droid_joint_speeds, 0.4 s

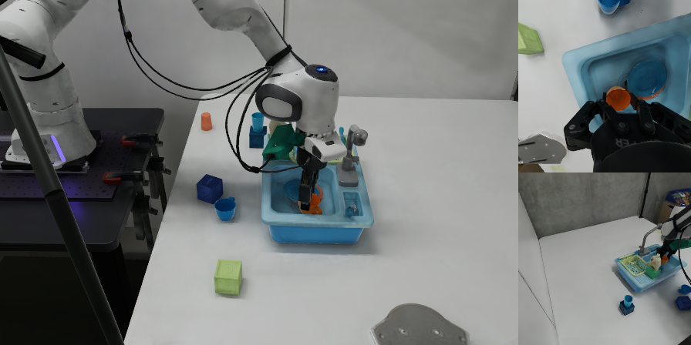R joints 1 49 -13 -99 15 144 -3, 636 -126 89, -3 -1 -100, 27 96 -2, 55. Camera 536 -1041 846, -2 81 -59, 100 2 0

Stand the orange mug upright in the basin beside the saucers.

[0.01, 0.03, 0.00, 0.02, -0.01, 0.00, 0.02, 0.82]
